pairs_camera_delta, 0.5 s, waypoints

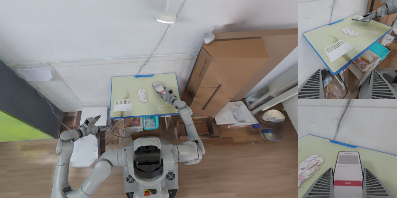R 108 -84 1471, -42 -44 80, 87 -44 22, 76. L -339 174 1250, 48 -20 85, 78 54 -31, 119. Camera 1327, -2 -47 -88

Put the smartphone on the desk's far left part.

R: position x=-199 y=-28 z=+22 rotation rx=+0.2 ry=-3.6 rz=-6.9 grip=-11 | L: position x=+0 y=+0 z=+0 rotation rx=+0.0 ry=+0.0 rz=+0.0
